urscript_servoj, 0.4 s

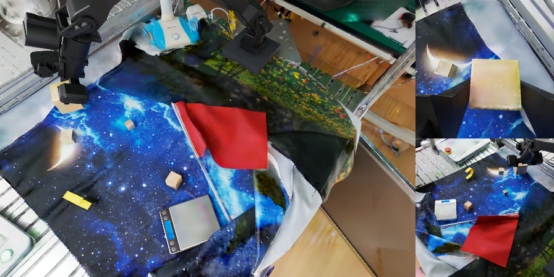R joints -28 139 111 -32 1 2, 518 -276 78, 45 -26 -86, -51 -86 0, 56. Camera 654 298 653, -40 -28 -87, -61 79 3
servoj([-0.4827, 2.4177, 1.9417, -0.5531, 0.0235, 0.0428])
rq_move(90)

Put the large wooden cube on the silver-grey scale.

servoj([-0.4826, 2.3999, 1.9811, -0.6051, 0.0235, 0.0428])
rq_move(115)
